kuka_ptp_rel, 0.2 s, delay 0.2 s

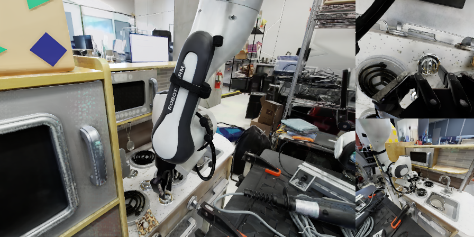R joints 7 52 -1 -116 1 170 -7, 548 60 97, 1 0 -100, -22 98 0, 35. Camera 228 382 539, 61 -70 -36, -75 -66 3

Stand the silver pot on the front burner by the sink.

PTP_REL {A1 -4.81, A2 -0.07, A3 1.31, A4 0.69, A5 0.02, A6 -0.03, A7 -2.51}
GRIP(35.1)
